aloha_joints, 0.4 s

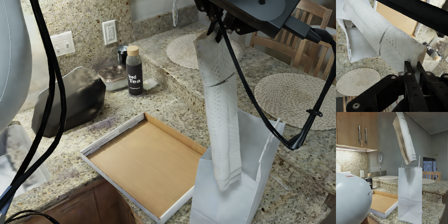R joints 6 -29 -20 -84 20 68 -17, 336 -27 674, 26 42 -87, -30 89 34, 9. Camera -9 -300 867, 52 58 -62, 74 -67 0
[0.098, -0.511, -0.345, -1.474, 0.357, 1.196, -0.301, 0.10]

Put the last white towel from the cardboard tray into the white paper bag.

[0.107, -0.456, -0.357, -1.430, 0.369, 1.205, -0.307, 0.00]
